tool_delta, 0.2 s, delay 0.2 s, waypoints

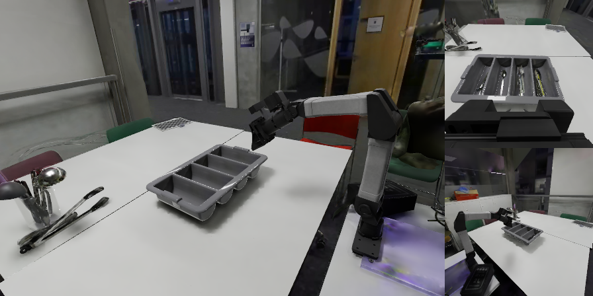R 115 405 898, -65 60 46, 57 -1 82, 28. Camera 646, -2 41 91, 100 5 0

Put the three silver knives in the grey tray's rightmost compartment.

R485495501500494502501
